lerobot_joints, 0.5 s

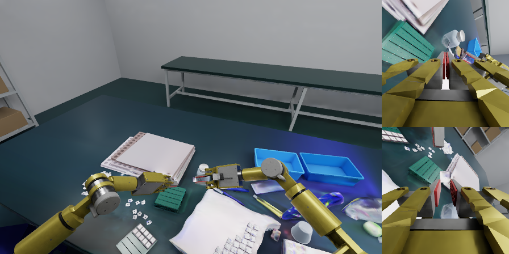R joints -64 98 -114 73 47 -57 86, 622 -38 143, 34 79 -51, 81 3 58, 19. L joints -108 -86 137 -99 -16 57 -70, 588 73 155, 51 -59 -63, 11 -68 72, 1. Torso joints 293. Base. Camera 55 2 809, 83 0 -55, 0 -100 0
{"right_j1.pos": -63.7, "right_j2.pos": 97.6, "right_j3.pos": -114.0, "right_j4.pos": 72.7, "right_j5.pos": 46.8, "right_j6.pos": -56.8, "right_j7.pos": 86.0, "right_grip.pos": 22, "left_j1.pos": -107.9, "left_j2.pos": -85.7, "left_j3.pos": 136.9, "left_j4.pos": -98.8, "left_j5.pos": -15.8, "left_j6.pos": 56.6, "left_j7.pos": -69.7, "left_grip.pos": 1, "t1.pos": 293.3, "forward.pos": 0.0, "left.pos": 0.0, "turn_left.pos": 0.0}

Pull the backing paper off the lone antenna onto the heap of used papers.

{"right_j1.pos": -71.0, "right_j2.pos": 93.0, "right_j3.pos": -114.9, "right_j4.pos": 82.3, "right_j5.pos": 56.9, "right_j6.pos": -54.5, "right_j7.pos": 71.3, "right_grip.pos": 6, "left_j1.pos": -105.1, "left_j2.pos": -77.5, "left_j3.pos": 125.1, "left_j4.pos": -101.2, "left_j5.pos": -23.0, "left_j6.pos": 57.0, "left_j7.pos": -71.0, "left_grip.pos": 0, "t1.pos": 293.3, "forward.pos": 0.0, "left.pos": 0.0, "turn_left.pos": 0.1}
